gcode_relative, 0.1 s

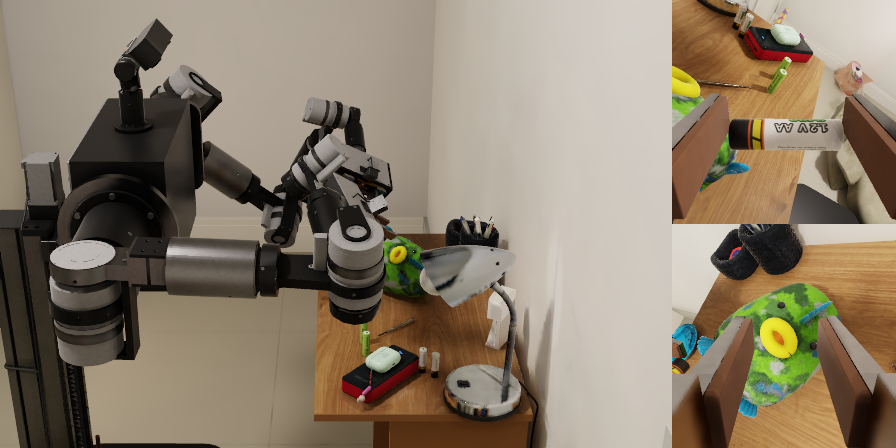R 469 42 198, 58 59 -57, 38 -81 -45, 26. L 426 167 175, 7 -93 -37, -84 -26 49, 49. Camera 376 -1780 1083, 0 90 -43, 100 0 0

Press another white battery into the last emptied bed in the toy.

T1 G91 G1 X3.1 Y2.3 Z-4.0 A0.6 B2.4 C-4.5 S25.2
T2 G91 G1 X-4.3 Y8.9 Z-3.9 A0.9 B-9.6 C-4.0 S43.4
